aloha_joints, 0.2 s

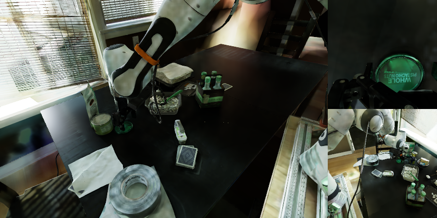R joints 6 53 9 -89 -11 142 7, 680 162 36, 2 1 -100, -24 97 0, 88. Camera 186 498 531, 52 -62 -59, -78 -62 -4
[0.100, 0.930, 0.150, -1.545, -0.194, 2.484, 0.126, 1.00]

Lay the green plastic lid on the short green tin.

[0.108, 0.956, 0.146, -1.519, -0.190, 2.489, 0.143, 1.00]
